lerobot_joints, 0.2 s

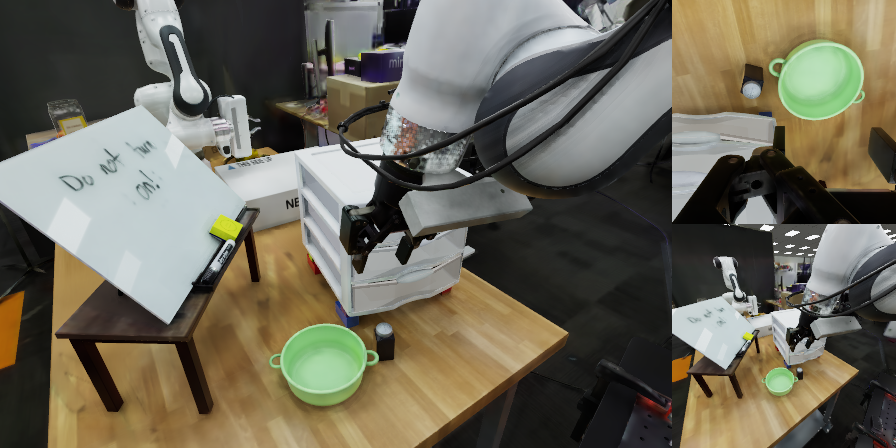R joints -1 -14 24 -146 0 147 42, 468 178 294, 28 1 -96, 34 93 11, 65. Camera 204 510 594, 63 -60 -49, -70 -71 -4
{"j1.pos": -1.4, "j2.pos": -14.1, "j3.pos": 23.7, "j4.pos": -145.5, "j5.pos": 0.5, "j6.pos": 147.1, "j7.pos": 42.4, "grip.pos": 74}

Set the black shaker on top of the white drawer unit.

{"j1.pos": -7.3, "j2.pos": 3.4, "j3.pos": 25.8, "j4.pos": -138.5, "j5.pos": -18.8, "j6.pos": 153.2, "j7.pos": 63.1, "grip.pos": 75}
